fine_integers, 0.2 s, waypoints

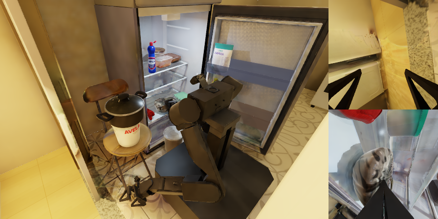R 494 -96 435, 91 -13 -40, 39 -9 92, 0. L 40 558 298, 32 80 -50, -19 -47 -86, 99. Camera -443 701 1224, 63 -53 -56, -64 -77 0
49434,-9597,43516,16196,13503,9177,0,3972,55842,29816,-20681,3998,-2336,9901

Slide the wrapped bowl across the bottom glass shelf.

47438,-9117,40775,16199,14240,8699,0,3943,55854,29799,-20683,3997,-2327,9966
